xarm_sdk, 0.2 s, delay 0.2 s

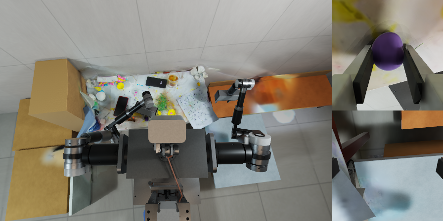R 388 -413 75, -1 -1 -100, 2 -100 1, 82. L 280 144 16, -26 9 -96, -33 -94 0, 23. Camera -40 8 1227, 30 -1 -95, -1 -100 0
right.set_servo_cartesian([388.0, -412.7, 75.1, 179.6, 0.6, 1.3])
right.set_gripper_position(850)
left.set_servo_cartesian([279.6, 144.1, 15.7, 179.8, 15.9, -19.6])
left.set_gripper_position(236)

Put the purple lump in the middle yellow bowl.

left.set_servo_cartesian([283.5, 129.8, 56.5, 180.0, 13.4, -19.8])
left.set_gripper_position(126)
